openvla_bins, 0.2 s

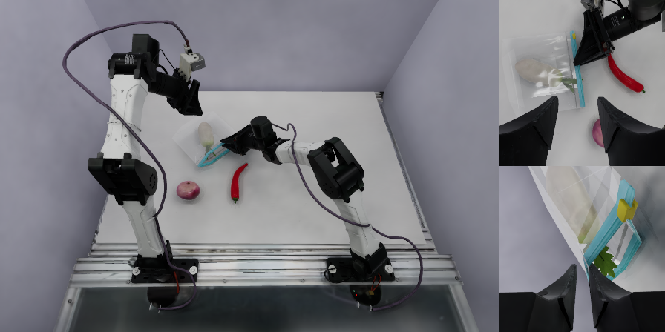R -93 -92 964, -74 -21 63, 26 79 56, 15. L -163 -182 772, 65 4 75, 57 63 -53, 45. Camera 856, 0 -50 -86

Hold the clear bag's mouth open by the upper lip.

128 128 128 128 128 129 47 128 128 128 128 128 128 130
